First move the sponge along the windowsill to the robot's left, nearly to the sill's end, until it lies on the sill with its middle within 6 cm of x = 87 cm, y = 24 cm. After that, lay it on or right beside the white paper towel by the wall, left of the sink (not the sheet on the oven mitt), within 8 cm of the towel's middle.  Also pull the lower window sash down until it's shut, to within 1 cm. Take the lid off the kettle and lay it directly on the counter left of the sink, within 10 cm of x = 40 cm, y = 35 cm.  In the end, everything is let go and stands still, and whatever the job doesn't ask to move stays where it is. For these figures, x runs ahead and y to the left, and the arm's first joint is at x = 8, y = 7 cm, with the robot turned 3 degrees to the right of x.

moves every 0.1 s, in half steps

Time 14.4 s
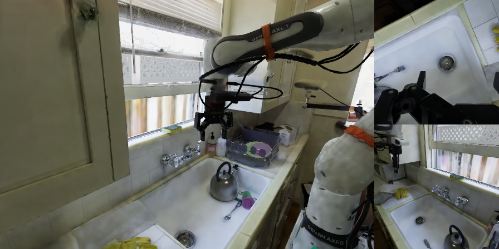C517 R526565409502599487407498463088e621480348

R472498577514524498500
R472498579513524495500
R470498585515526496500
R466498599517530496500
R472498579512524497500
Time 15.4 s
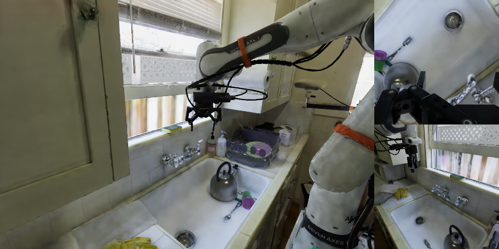C517 R518566437500600505400500491088e609478358

R469500587514526498500
R466500599516530498500
R470500581512524499500
R468500583512524499500
R467500589514526500500
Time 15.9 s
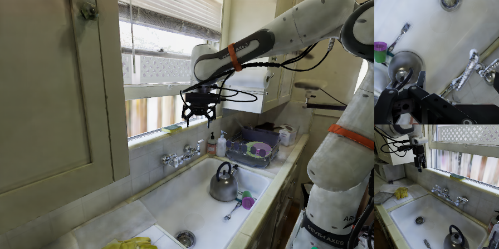C517 R514566451501599513400500506088e603478365

R466498599518530500500
R470500579512524499500
R468502583512524499500
R467500589514526500500
R464500600516530500500
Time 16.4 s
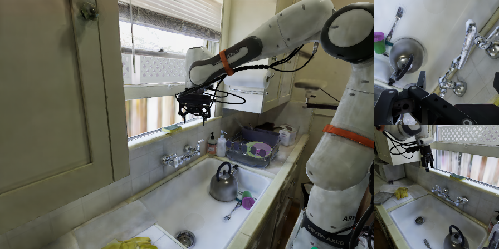C517 R511567465503598522402498521088e597479373

R468500581512524501500
R466504584512522501500
R463504590514524502500
R460504600516526502500
R464504582512520501500
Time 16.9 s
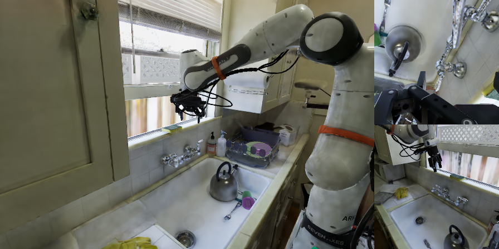C517 R506567479506595529406495533088e592481382

R460510584510520501500
R457512589510520501500
R454512599510522501500
R462510582508518501500
R458516581506516499500
